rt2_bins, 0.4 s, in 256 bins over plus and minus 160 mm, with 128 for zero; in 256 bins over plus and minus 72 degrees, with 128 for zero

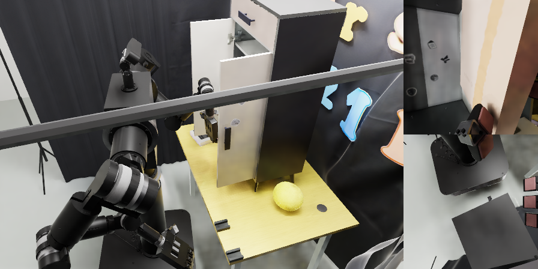R 157 -385 171, 33 69 -65, 7 -70 -71, 94, tips -32 88 163, 13 187 208, 9 213 185, 11 232 154. L 538 330 380, 17 91 -38, -56 41 72, 42, tips -28 -98 154, -16 -151 164, -24 -171 138, -24 -186 109. Base. Camera 219 -1166 1475, 9 78 -62, 99 -12 0

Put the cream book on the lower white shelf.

0 128 128 128 128 128 128 51 128 128 128 128 128 128 128 128 128 128 128 128 166 139 122 127 130 129 169 128 128 128 128 128 128 128 128 128 128 128 128 128 128 128
